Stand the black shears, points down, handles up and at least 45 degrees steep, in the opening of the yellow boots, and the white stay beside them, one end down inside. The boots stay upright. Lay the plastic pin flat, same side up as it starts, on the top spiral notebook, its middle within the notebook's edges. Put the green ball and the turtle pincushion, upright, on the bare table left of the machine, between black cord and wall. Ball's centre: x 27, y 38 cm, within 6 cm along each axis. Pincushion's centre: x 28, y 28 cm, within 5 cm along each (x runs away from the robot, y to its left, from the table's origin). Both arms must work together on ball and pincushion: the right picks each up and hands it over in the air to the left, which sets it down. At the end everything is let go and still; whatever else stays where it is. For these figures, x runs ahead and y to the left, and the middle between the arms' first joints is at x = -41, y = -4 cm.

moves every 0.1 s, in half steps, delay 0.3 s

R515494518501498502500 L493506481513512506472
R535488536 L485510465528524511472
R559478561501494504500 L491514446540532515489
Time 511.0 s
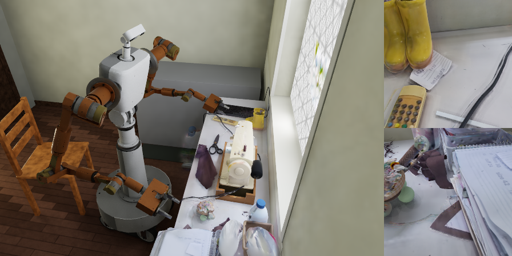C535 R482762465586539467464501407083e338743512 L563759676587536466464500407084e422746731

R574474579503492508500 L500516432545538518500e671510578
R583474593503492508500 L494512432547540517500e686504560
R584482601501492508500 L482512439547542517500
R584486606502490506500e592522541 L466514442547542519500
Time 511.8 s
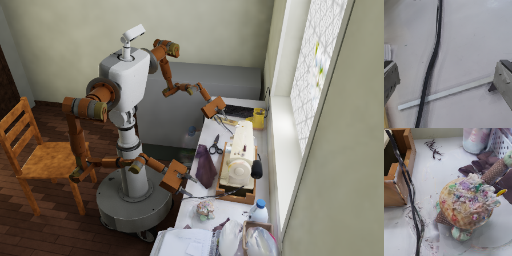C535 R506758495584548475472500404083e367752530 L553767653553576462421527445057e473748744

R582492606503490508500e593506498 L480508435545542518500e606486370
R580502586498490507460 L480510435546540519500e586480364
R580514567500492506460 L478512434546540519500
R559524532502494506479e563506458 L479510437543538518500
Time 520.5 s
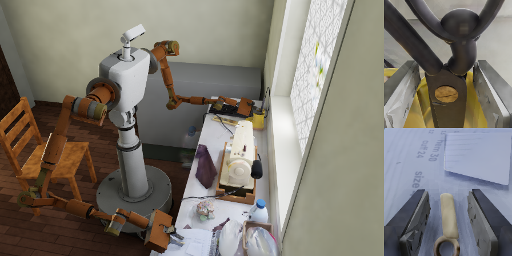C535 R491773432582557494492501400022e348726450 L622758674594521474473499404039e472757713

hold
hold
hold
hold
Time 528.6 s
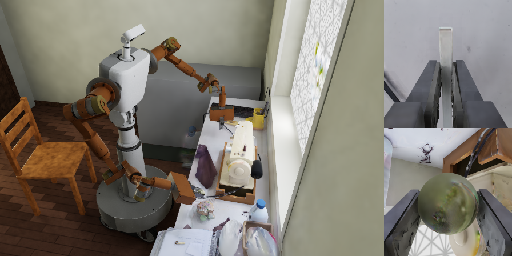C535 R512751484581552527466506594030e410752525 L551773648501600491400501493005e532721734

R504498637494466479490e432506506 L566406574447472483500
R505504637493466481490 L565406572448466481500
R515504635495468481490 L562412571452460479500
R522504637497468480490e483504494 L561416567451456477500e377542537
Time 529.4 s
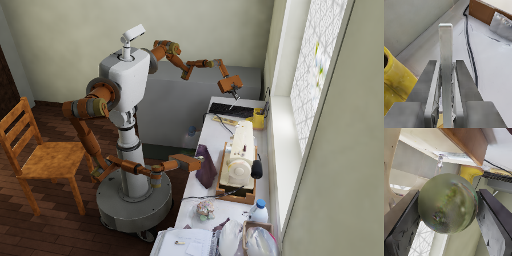C535 R514750542572531562431529566030e391753535 L580732675544561434415505448005e494720777

R526504633495468481490e543506465 L609472541458456473500
R525508627493468481490 L618484536462456471500
R523504609496472482490 L594492523470466477500
R520500589497478486490e551498477 L569494515477476483500
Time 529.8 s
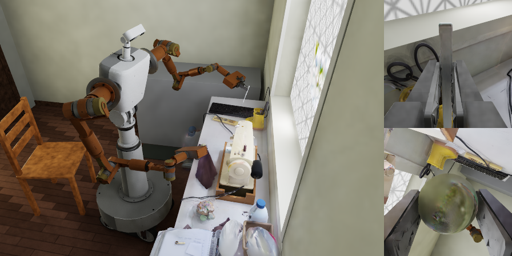C535 R519751571559524577423544546030e396754532 L600720686575528440438498422005e478737763

R511498547498488494490e530502472 L537496508488488491500
R501500508 L510500498
hold
hold
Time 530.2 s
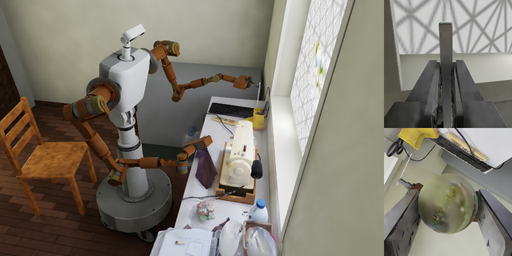C535 R523752592547521586421554530030e406754529 L618718691589505455456489411005e477750740

hold
L500522500
L501544497
L499560498
L497564499
L497568497
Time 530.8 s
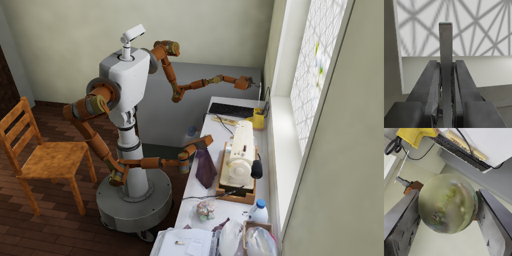C535 R523751592546521586421554529030e407754528 L619720692590503456457489410005e477751739

L499566496
L499566498
L497568499
L497558499
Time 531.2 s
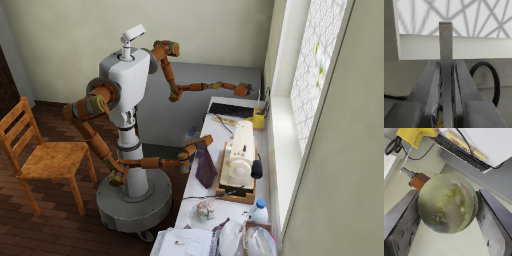C535 R523751592546521586421554529030e407754528 L618734691590504456457489410005e473750741

L497550499
L499538498
L499530498
L499516498
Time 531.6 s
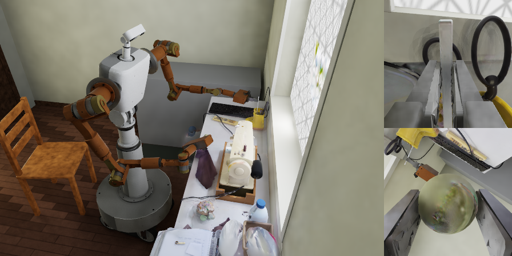C535 R523751592546521586421554529030e407754528 L618746691590504456457489410005e471749744

L500504500
L500500500500500500521
L500500500500500500521
L500500500500500500508
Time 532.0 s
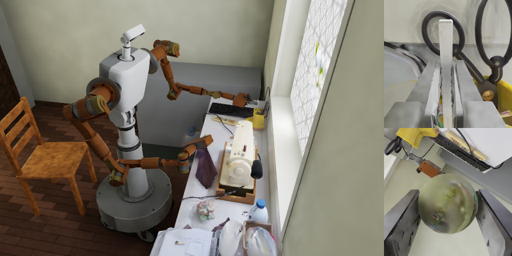C535 R523751592546521586421554529030e407754528 L618752690590504456457489410005e471749746

hold
hold
hold
hold
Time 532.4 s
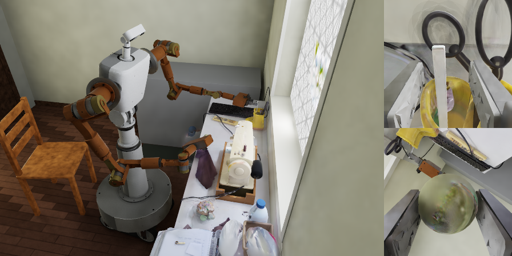C535 R523751592546521586421554529030e407754528 L618752690590504456457489410026e470748747

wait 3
L474500512
L451498522
L414500534499502503530
L388498537500504504530
L388502484497516516512
L398502427493530526500
L405496398491536527500e507454570
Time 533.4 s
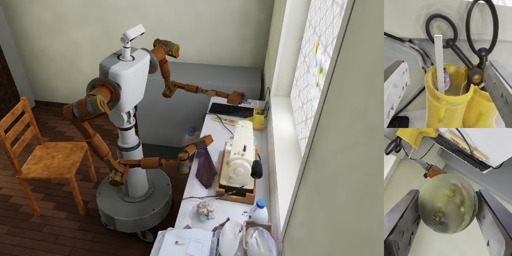C535 R523752592546521586421554529030e407754528 L605750695589504455456489411051e461745753

L411496396493536528500
L412498394495538527500
L414496393493538528500
L414496393493536528500
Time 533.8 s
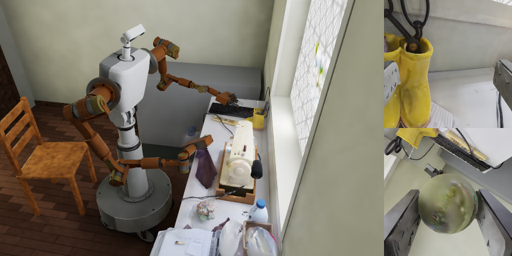C535 R523752592546521586421554529030e407754528 L584750680576516437442475423057e454737766

L414496393491536529500
L414494393491538529500e598464524
L414494393493538528500
L414492393493536528500
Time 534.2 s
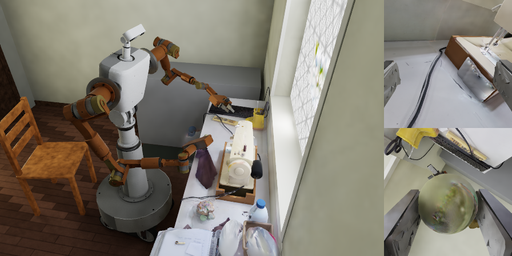C535 R523752592546521586421554529030e407754528 L565750658552526418430457442057e466730775

L414492393491536529500
L416490392491538529500e599500455
L416490392491538529500e580522432
L427494393491534527500
